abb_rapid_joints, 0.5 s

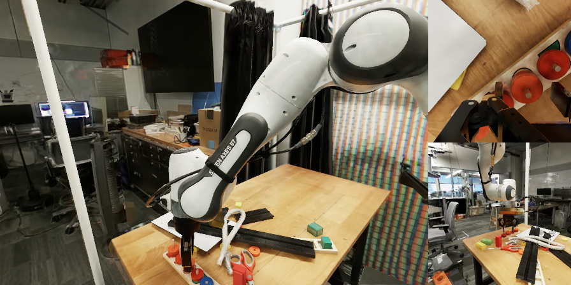R joints 4 30 15 -117 -11 146 -25, 568 191 39, 0 0 -100, -77 64 0, 55. Camera 127 479 530, 72 -65 -24, -68 -73 -3
MoveAbsJ [3.6,30.4,14.7,-116.8,-10.7,146.5,-24.9], vmax, fine, tool0;
g_MoveTo 54.8;

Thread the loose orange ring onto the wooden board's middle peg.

MoveAbsJ [2.7,26.9,15.8,-116.7,-9.3,143.0,-25.9], vmax, fine, tool0;
g_MoveTo 56.7;
